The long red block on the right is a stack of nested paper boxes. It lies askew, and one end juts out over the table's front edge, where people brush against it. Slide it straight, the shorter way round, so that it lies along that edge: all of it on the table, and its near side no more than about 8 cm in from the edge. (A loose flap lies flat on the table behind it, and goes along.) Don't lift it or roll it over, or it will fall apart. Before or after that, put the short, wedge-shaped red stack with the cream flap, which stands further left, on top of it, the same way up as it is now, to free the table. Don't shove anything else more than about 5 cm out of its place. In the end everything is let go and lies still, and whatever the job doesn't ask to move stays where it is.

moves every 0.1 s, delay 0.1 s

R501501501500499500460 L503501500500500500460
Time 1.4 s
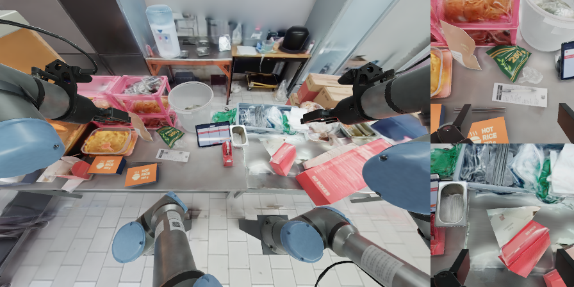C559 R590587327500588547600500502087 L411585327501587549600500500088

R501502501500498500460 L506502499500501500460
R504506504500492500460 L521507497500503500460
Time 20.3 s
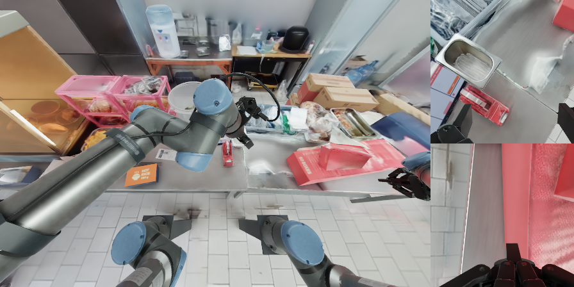C559 R705651290496593536488464593000 L528610325539588528558500419088

R568490525494500494500
R564492530493500494500
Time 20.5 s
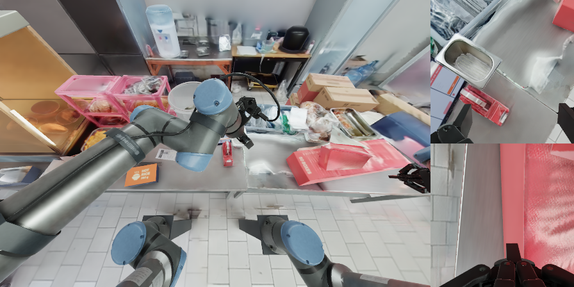C559 R718649293499594533488467594000 L528610325539588528558500419088

R553495545492501493500
R547497553491501492500
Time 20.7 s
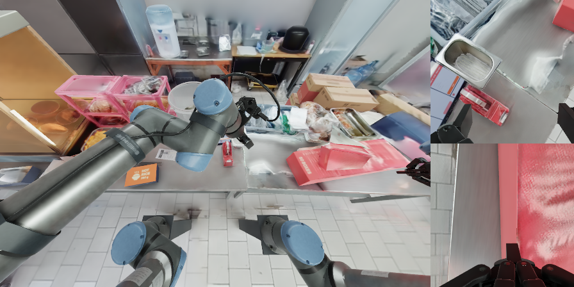C559 R732647300504596528486473595000 L528610325539588528558500419088

R538499563490501490500
R537499565489501490500
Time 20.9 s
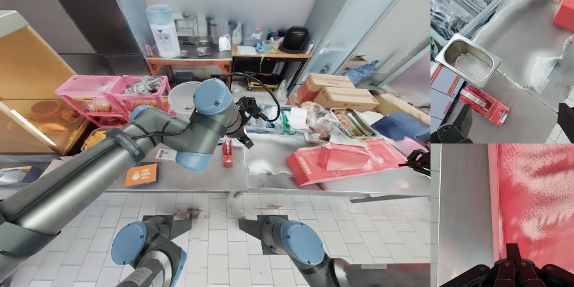C559 R740647310510597522486479597000 L528610325539588528558500419088

R533500568489501490500
R533501568489501490500
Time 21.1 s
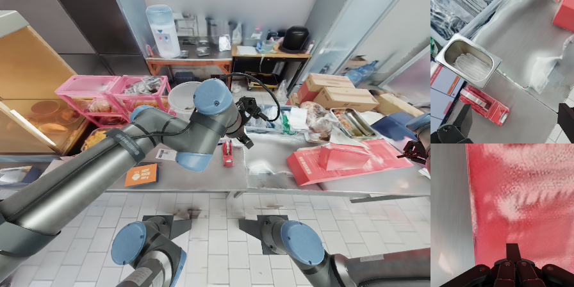C559 R747646322516597516485487598000 L528610325539588528558500419088

R527504565490501491500
R523506563490501491500
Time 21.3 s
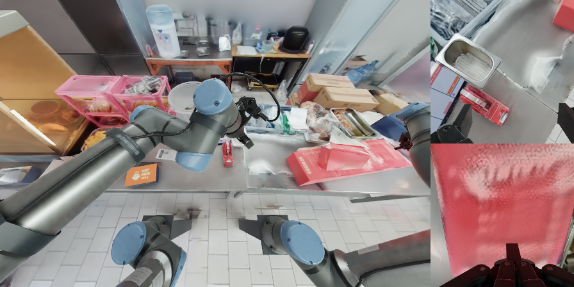C559 R753647334522597509485494599000 L528610325539588528558500419088

R512510557492501492500
R505513554492501493500
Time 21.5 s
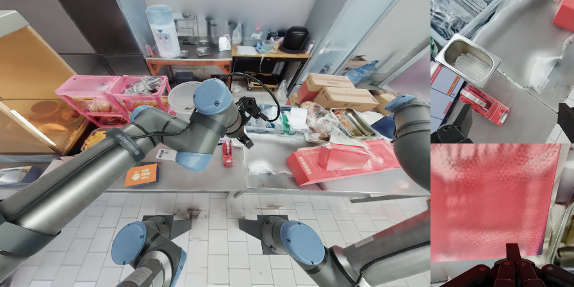C559 R756648345527596503486501599000 L528610325539588528558500419088

R498514542494501495500
R497512535495501496500
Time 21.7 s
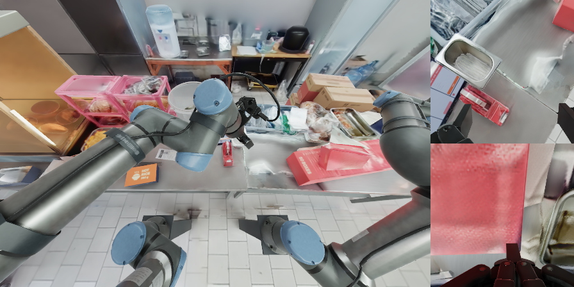C559 R757650355532595499486506599000 L528610325539588528558500419088

R497508520497500497500
R498505513
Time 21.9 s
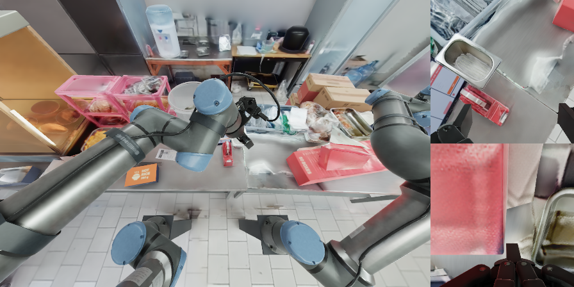C559 R756652360534594496487509599000 L528610325539588528558500419088

R500502503
R500501502
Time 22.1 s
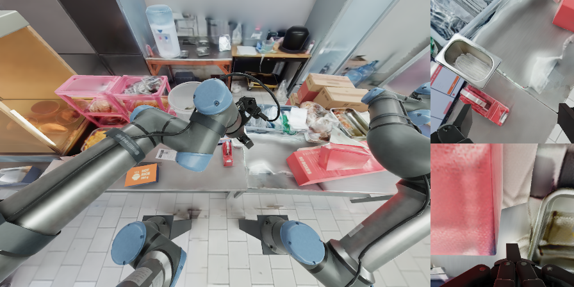C559 R756652362535594495487510599000 L528610325539588528558500419088

hold
hold
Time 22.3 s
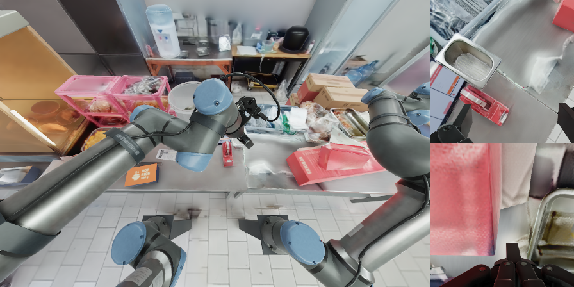C559 R756652362535594495487510599000 L528610325539588528558500419088

R500503500
R500505500
R500514500
R500522500
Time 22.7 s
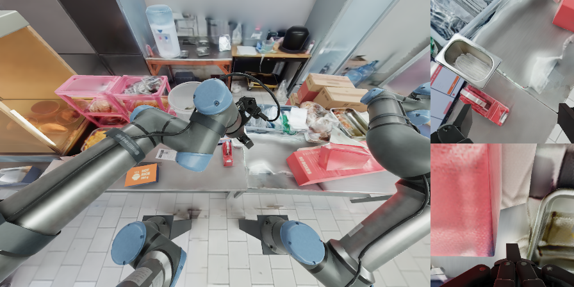C559 R756653362535594495487510599000 L528610325539588528558500419088

R500529499
R500529498
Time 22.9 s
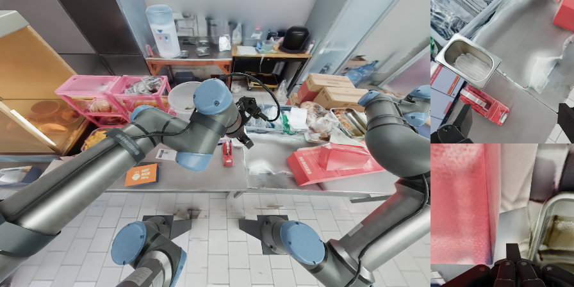C559 R756658362535594495487510599000 L528610325539588528558500419088

R500522493
R501514488
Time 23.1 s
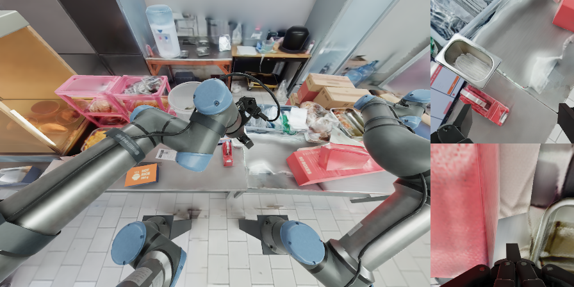C559 R756663362535594495487510599000 L528610325539588528558500419088

R504505482500502500500
R506499481
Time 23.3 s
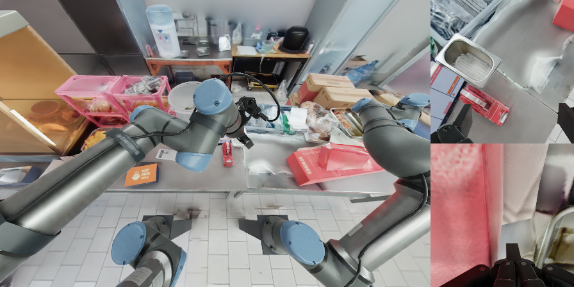C559 R756666360535594495487510599000 L528610325539588528558500419088

R507497478500505500500
R508498476500505500500
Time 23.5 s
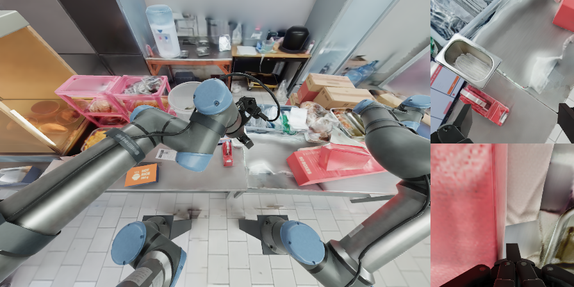C559 R757666357535594494489510599000 L528610325539588528558500419088

R509497475500507500500
R508498474500506499500
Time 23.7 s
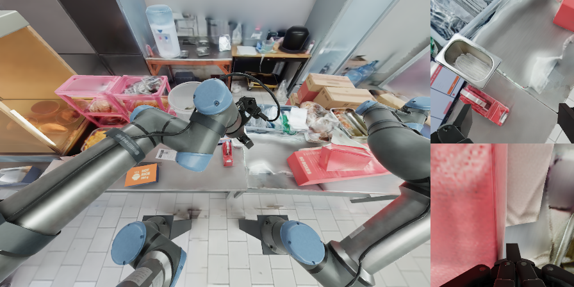C559 R758666353534594493492510599000 L528610325539588528558500419088

R508497474500507499500
R507498474500506500500
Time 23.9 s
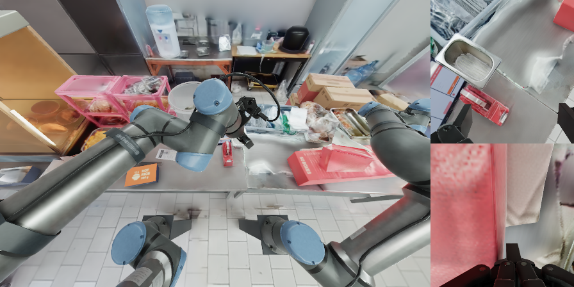C559 R759666349534594492496510599000 L528610325539588528558500419088

R507497477500506500500
R505498479500505500500
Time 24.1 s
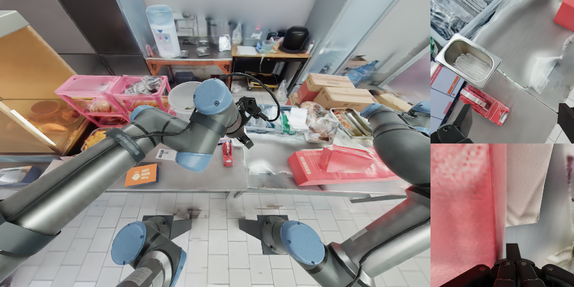C559 R761666344534594490500510599000 L528610325539588528558500419088

R503498486500503500500
R502498491
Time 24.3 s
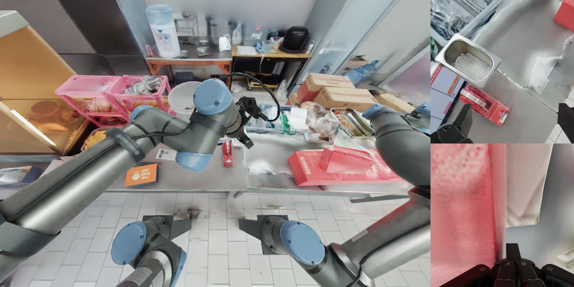C559 R761666341533594489502510599000 L528610325539588528558500419088

R501497499
R501496502
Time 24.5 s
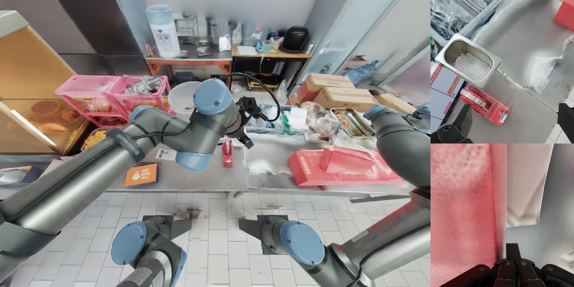C559 R761666340533594489503510599000 L528610325539588528558500419088

R502493508
R501493512
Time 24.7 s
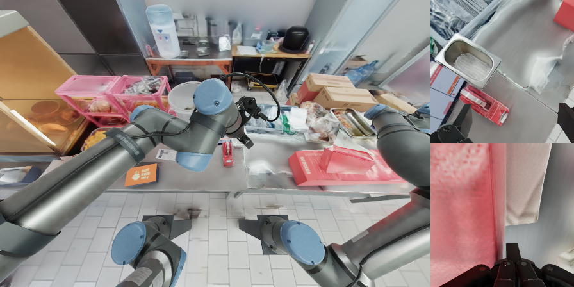C559 R762665341533594489503510599000 L528610325539588528558500419088

R500495510
R500498504
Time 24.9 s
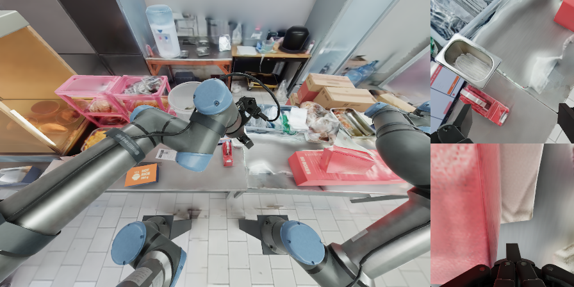C559 R762663343533594489503510599000 L528610325539588528558500419088

hold
hold
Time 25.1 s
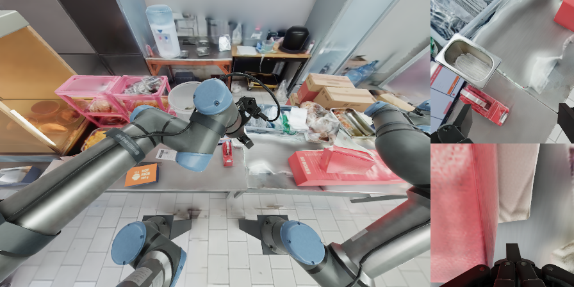C559 R762663344533594489503510599000 L528610325539588528558500419088

R500493505500501500540
R500486510500501500540
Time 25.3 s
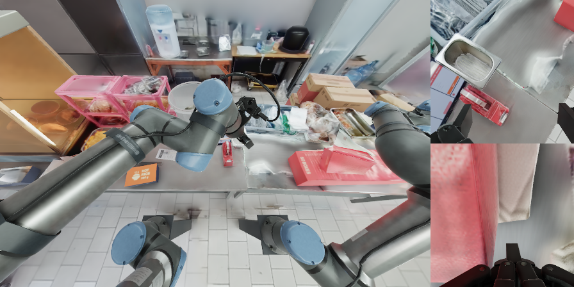C559 R762663344533594489503510599001 L528610325539588528558500419088

R500469516500501500540
R500459518500500500540
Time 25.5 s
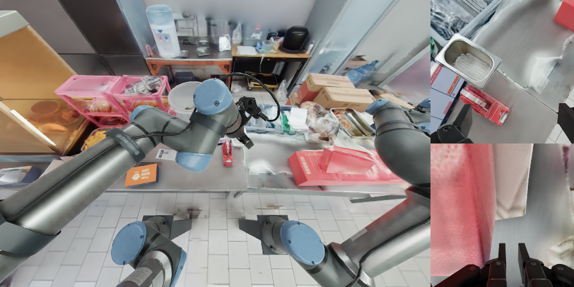C559 R762660346533594489504510599021 L528610325539588528558500419088

R498444514500500500540
R496439509500500500540
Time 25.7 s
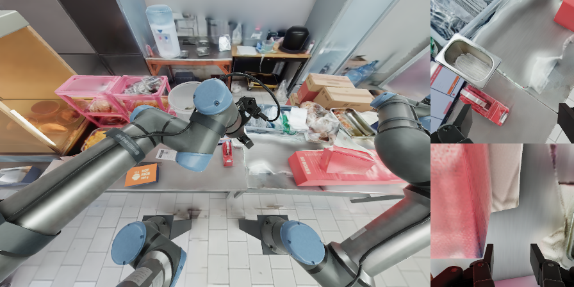C559 R762652349533594489504510599047 L528610325539588528558500419088

R491436499500500500534
R488435494501500499521
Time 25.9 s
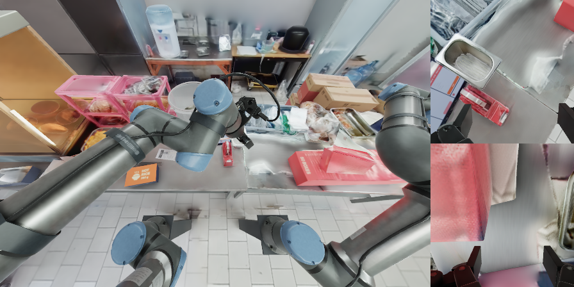C559 R761644350533594489504511599066 L528610325539588528558500419088

R485448489501500499508
R486458489
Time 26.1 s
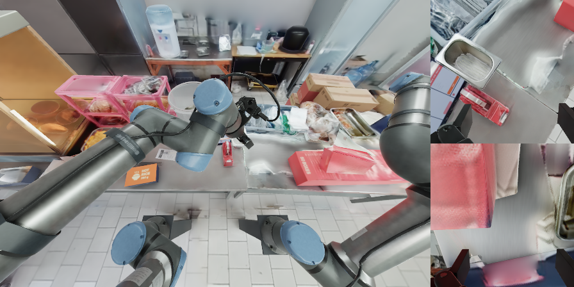C559 R759633349533594489504511599087 L528610325539588528558500419088

R490475492
R494484495
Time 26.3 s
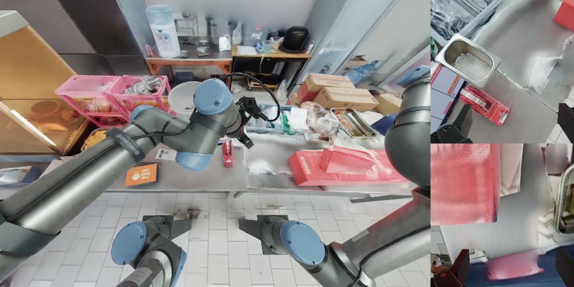C559 R757624347533594489504510599087 L528610325539588528558500419088

R498494498
R499496499
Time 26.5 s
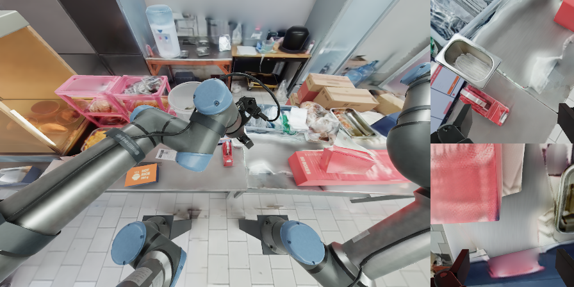C559 R756622346533594489504510599087 L528610325539588528558500419088

R500498499
R500497500
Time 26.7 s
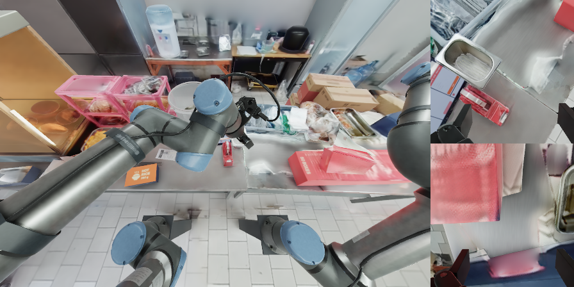C559 R756622346533594489504510599087 L528610325539588528558500419088

R500497500
R500497499
hold
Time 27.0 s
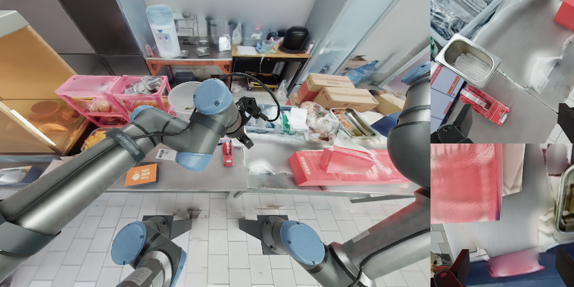C559 R756622346534594489504510599087 L528610325539588528558500419088

hold
hold
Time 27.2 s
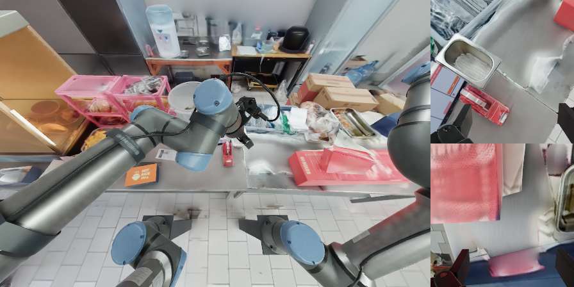C559 R755621346534594489504510599087 L528610325539588528558500419088

hold
hold
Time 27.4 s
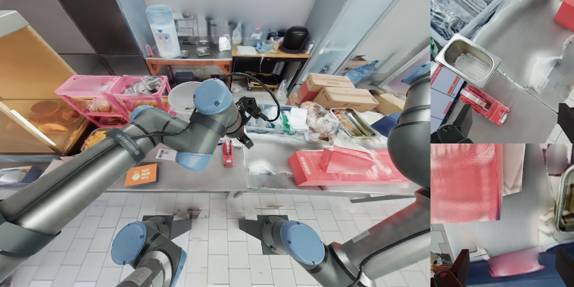C559 R755621346534594489504510599087 L528610325539588528558500419088

hold
hold
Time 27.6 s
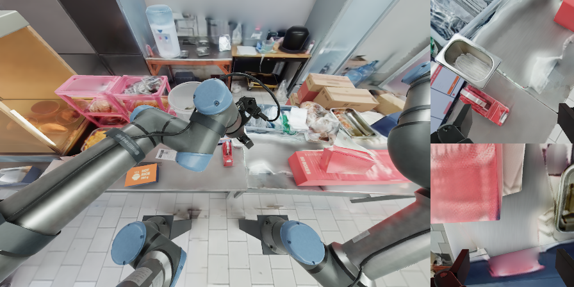C559 R756621346534594489504510599087 L528610325539588528558500419088

hold
hold
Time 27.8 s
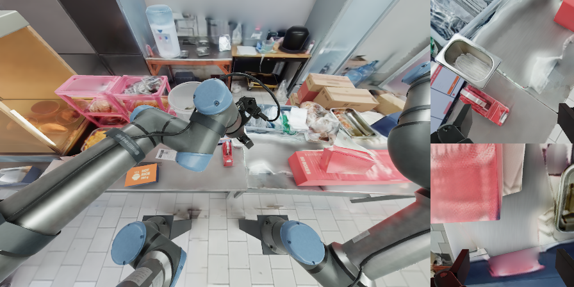C559 R756621346534594490504510599087 L528610325539588528558500419088

hold
hold
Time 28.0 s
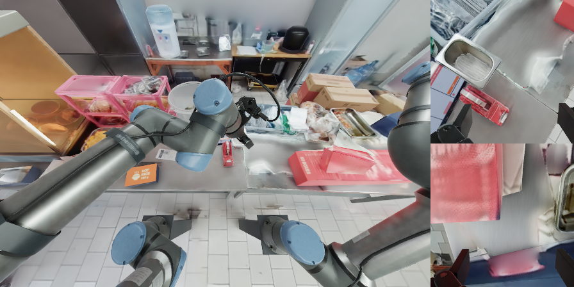C559 R756621346534594490504510599087 L528610325539588528558500419088

hold
hold
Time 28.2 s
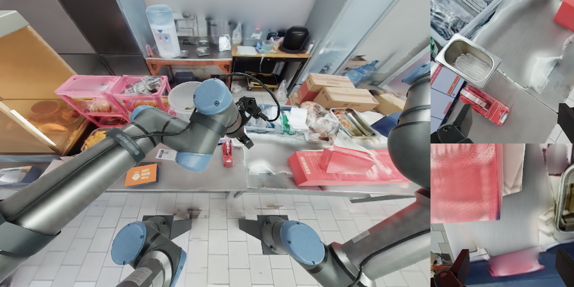C559 R756621346534594490504510599087 L528610325539588528558500419088

hold
hold
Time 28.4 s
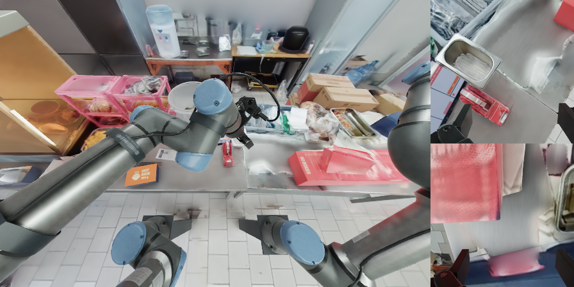C559 R756621346534594490504510599087 L528610325539588528558500419088

done
